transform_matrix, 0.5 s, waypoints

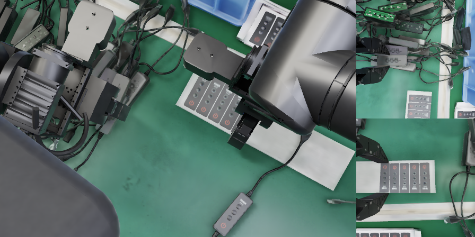R 364 -98 4, 0 0 -100, 100 9 0, 72. L 234 105 50, 18 3 -98, 18 -98 1, 25. Camera 138 -98 750, 20 13 -97, 57 -82 1
right matrix: -0.087 0.996 0.002 0.364 0.996 0.087 0.005 -0.098 0.005 0.003 -1.000 0.004; gripper: 0.072
left matrix: 0.967 0.179 0.181 0.234 0.178 -0.984 0.025 0.105 0.182 0.008 -0.983 0.050; gripper: 0.025

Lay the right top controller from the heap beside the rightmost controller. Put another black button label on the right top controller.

right matrix: -0.096 0.995 0.006 0.363 0.995 0.096 0.004 -0.099 0.004 0.006 -1.000 0.019; gripper: 0.061
left matrix: 0.968 0.178 0.177 0.235 0.177 -0.984 0.025 0.105 0.179 0.007 -0.984 0.066; gripper: 0.015
